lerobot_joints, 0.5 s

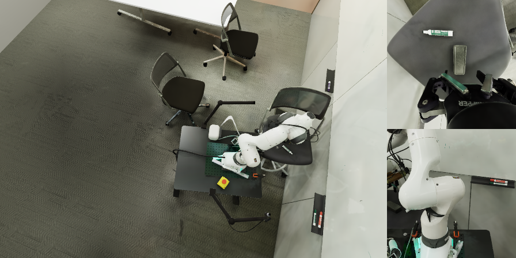R joints 23 36 13 -114 -16 149 -6, 480 367 -19, -1 1 -100, -80 60 1, 88. Camera -333 -531 1768, -6 41 -91, 99 14 0
{"j1.pos": 23.5, "j2.pos": 36.5, "j3.pos": 13.0, "j4.pos": -113.5, "j5.pos": -15.7, "j6.pos": 148.8, "j7.pos": -5.9, "grip.pos": 100}

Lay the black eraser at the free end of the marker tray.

{"j1.pos": 25.6, "j2.pos": 41.8, "j3.pos": 10.3, "j4.pos": -112.8, "j5.pos": -17.8, "j6.pos": 153.3, "j7.pos": -4.7, "grip.pos": 92}
